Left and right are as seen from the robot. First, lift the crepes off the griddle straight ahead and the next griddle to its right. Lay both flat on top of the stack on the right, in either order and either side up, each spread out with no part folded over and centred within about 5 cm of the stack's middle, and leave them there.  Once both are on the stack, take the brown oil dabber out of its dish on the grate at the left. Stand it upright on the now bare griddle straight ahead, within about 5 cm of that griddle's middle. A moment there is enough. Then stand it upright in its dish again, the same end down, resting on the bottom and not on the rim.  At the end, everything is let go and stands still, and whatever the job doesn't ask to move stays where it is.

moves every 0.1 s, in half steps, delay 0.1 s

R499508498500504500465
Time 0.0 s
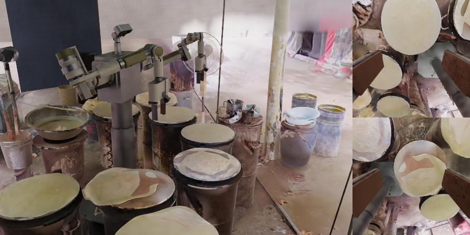C520 R479628603500600499464499407084 L540629784501600501467501406085

R497518492500510500466
R494538489500520500487
R493554487500528500500
R490576484501540502500
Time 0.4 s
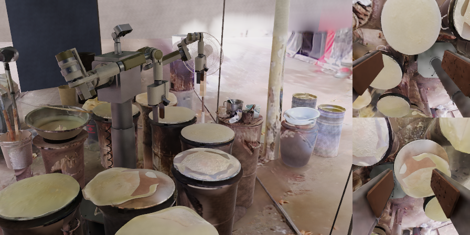C520 R479634602501600499454499411051 L540629784501600501467501406085

R486594479501550502500
R483608476501554502500
R483616476501558502500
R483618476501560502500
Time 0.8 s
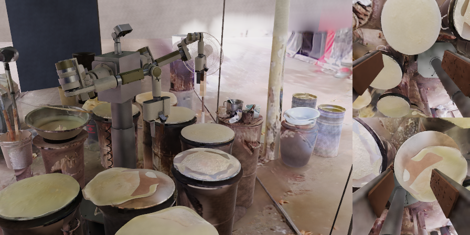C520 R478654599501600499424500435050 L540629784501600501467501406085

R479620478501560502500
R479620476501560502500
R479620476501558504500
R481612477501554504500
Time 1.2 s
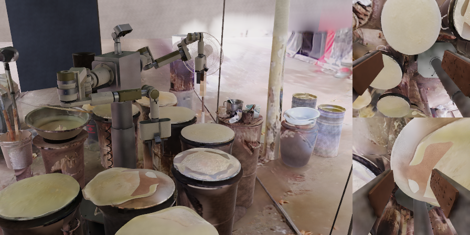C520 R475679595502600500403501476050 L540629784501600501467501406085

R480604479499552503500
R483584483499542503500
R484566484501532504500
R487544488501520502500
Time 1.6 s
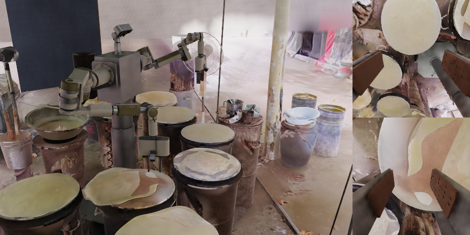C520 R473698592501600500401501511050 L540629784501600501467501406085

R490528491498512501500
R495514491498506501500
R495506493
R495502493
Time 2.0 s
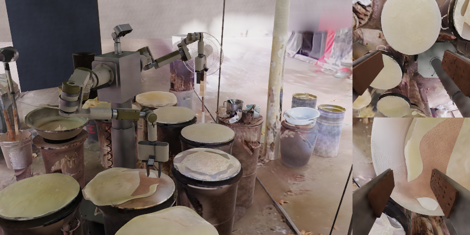C520 R472703591501600500402501518050 L540629784501600501467501406085

R496502495
R496502495
R499500496
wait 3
R499508498
R499514498
R501530497
R503544497501502502500
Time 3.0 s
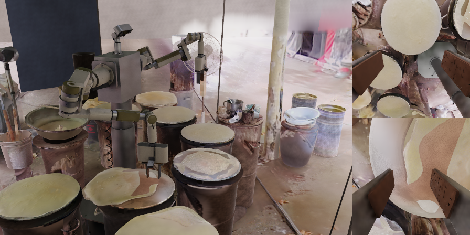C520 R472705590501600499402501519050 L540629784501600501467501406085

R499550498
R500548500
R500534500
R500522500
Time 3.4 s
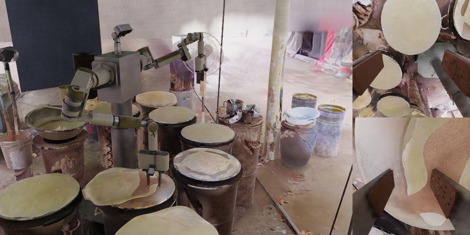C520 R473715589500600500402500520050 L540629784501600501467501406085

R500510500
hold
hold
hold
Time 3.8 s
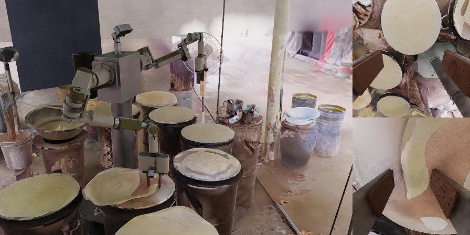C520 R473717589500600500402500520050 L540629784501600501467501406085

R500502500
R500504500
R500504500
R500506500
R500506500
hold
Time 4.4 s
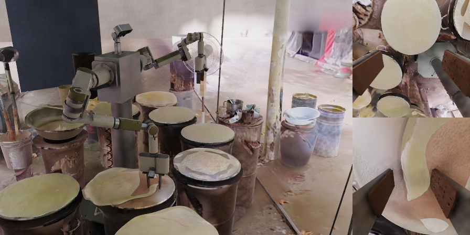C520 R473718589500600500402500520050 L540629784501600501467501406085

R500504500
R498504501
R498504501
R500506500
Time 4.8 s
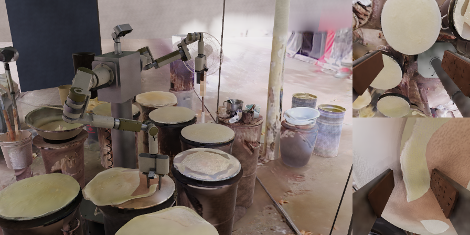C520 R473719589500600500402500520050 L540629784501600501467501406085

R500506500
hold
R500504500
R500504500
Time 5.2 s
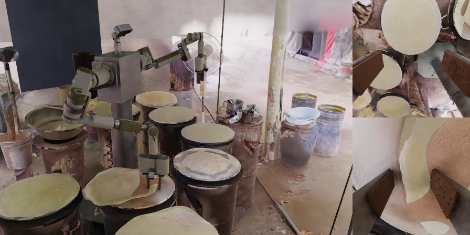C520 R472719589500600500402500520050 L540629784501600501467501406085

R500504500
R500506500
R500500500
R500500500
R500500500
R498498501
R500498500
R500496500
hold
R500500500500500500460
R500500500500500500460
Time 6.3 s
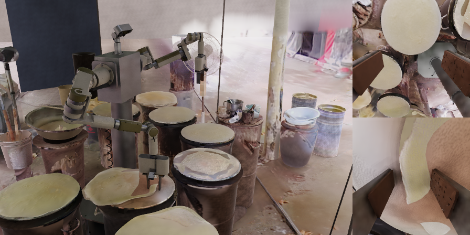C520 R472720589500600500402500520039 L540629784501600501467501406085

R500500500500500500472
R500500500500500500486
R500500500500500500492
R500500500500500500492
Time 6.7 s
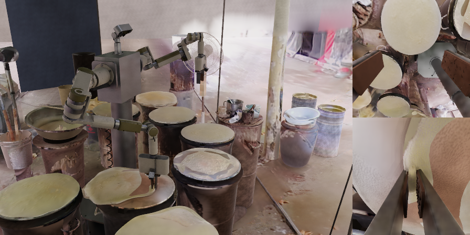C520 R473720589500600500402500520008 L540629784501600501467501406085

R500500500500500500492
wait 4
R500492500
R498486501
R498470501
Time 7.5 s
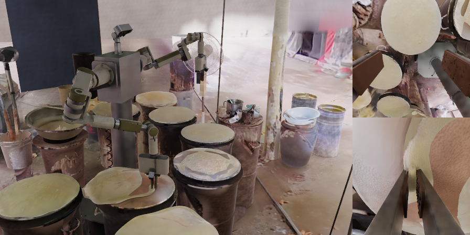C520 R472719590500600500402500519008 L540629784501600501467501406085

R497454499
R499434498501500502492
R500420500
R500402500
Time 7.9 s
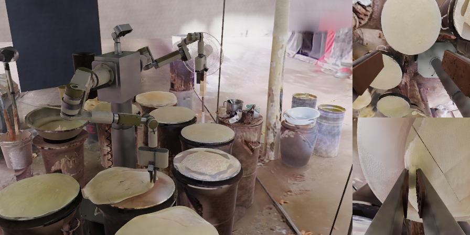C520 R471708590498600501402498520008 L540629784501600501467501406085

R496390499501500502492
R494382500499500504492
R492380501499500504492
R490382501501500504492
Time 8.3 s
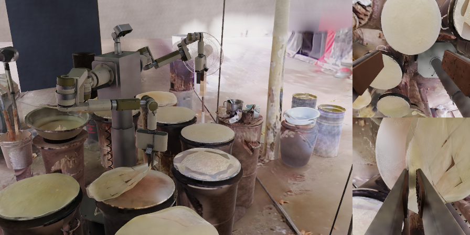C520 R469685590494600501402494520008 L540629784501600501467501406085

R488382502501500504492
R486384503502500506492
R482382504503500508492
R482384504503500508492
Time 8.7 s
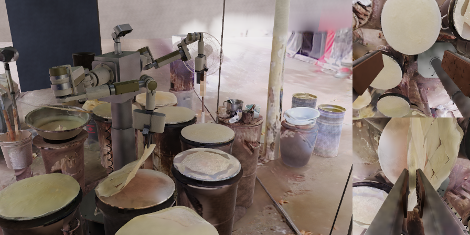C520 R464660591488599502403488520008 L540629784501600501467501406085

R482386504500500506492
R484402503499500504492
R487414505501500504492
R489430504501500504492
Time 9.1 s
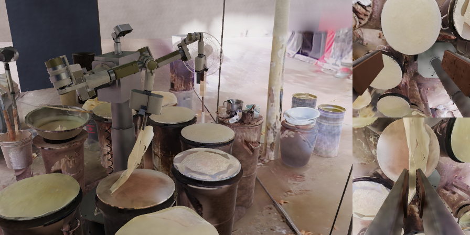C520 R459637591482598503404482520008 L540629784501600501467501406085

R492444503501500504492
R496464501
R498480501
R498490501
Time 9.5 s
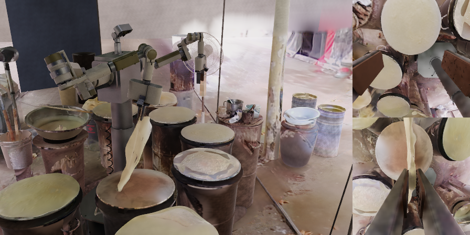C520 R458627592480598504404480519008 L540629784501600501467501406085

hold
hold
hold
hold
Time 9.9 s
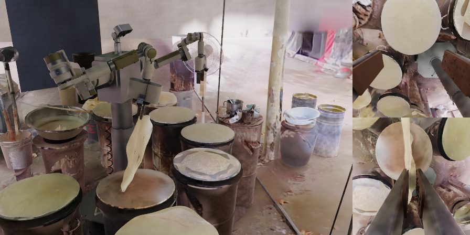C520 R458626592480598504404480519008 L540629784501600501467501406085

R506500498
R509498497499500498492
R520496491497500492492
R531494487496500489492
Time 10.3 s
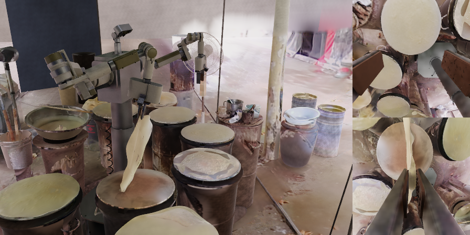C520 R459626591481598503404481520008 L540629784501600501467501406085

R542492481496502482492
R551490478495502479492
R562488472494502477492
R572486468494504472492
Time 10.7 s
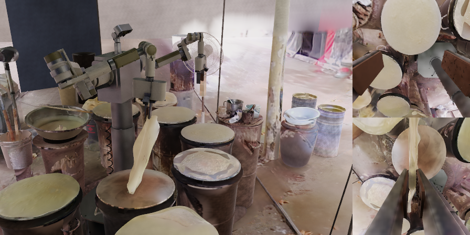C520 R470624587495600500402495521008 L540629784501600501467501406085

R584488462493504468492
R593490457491504467492
R601494456491506467492
R607496454491506467492
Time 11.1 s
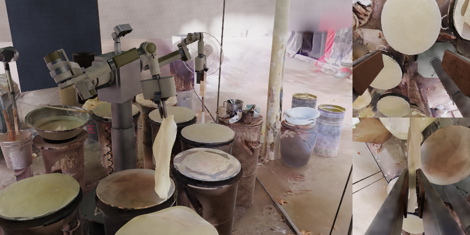C520 R490621578521598493405522524008 L540629784501600501467501406085

R608500451489506468492
R608504451489506470492
R608510451493506473492
R608514451493506473492
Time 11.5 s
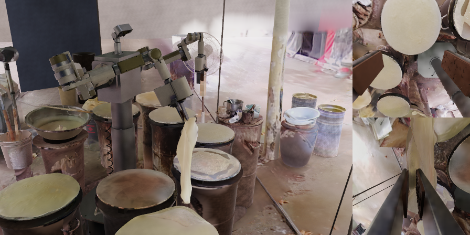C520 R514620567544588485415547526008 L540629784501600501467501406085

R603518451491506475492
R600520446493506479492
R592520438493504481492
R584518432491504482492
